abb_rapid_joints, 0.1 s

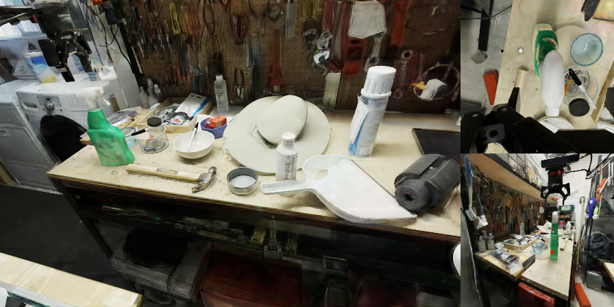R joints -10 -18 7 -123 1 107 72, 473 -18 295, 0 0 -100, 97 25 0, 88. Camera -18 -612 441, 78 28 -57, 28 -96 -8
MoveAbsJ [-9.5,-17.6,7.1,-122.5,0.8,106.7,72.0], vmax, fine, tool0;
g_MoveTo 88.0;

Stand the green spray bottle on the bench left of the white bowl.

MoveAbsJ [-9.6,-17.6,6.9,-123.9,0.7,108.1,71.7], vmax, fine, tool0;
